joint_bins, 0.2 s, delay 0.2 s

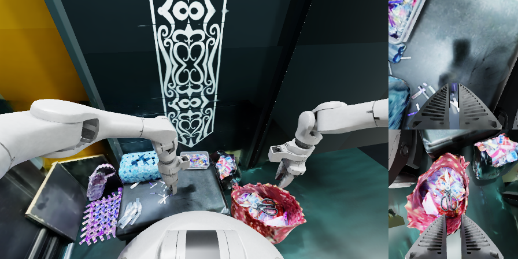R joints 56 -61 -140 -99 31 -32 45, 456 -371 341, 0 0 -100, 99 -13 0, 33. L joints -26 25 111 -77 -74 61 -7, 469 129 241, 0 0 -100, -87 -50 0, 20. Base. Camera 44 24 972, 78 0 -62, 0 -100 0

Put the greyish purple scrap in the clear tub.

128 128 128 128 128 128 128 76 126 126 131 130 126 125 128 46 128 128 128
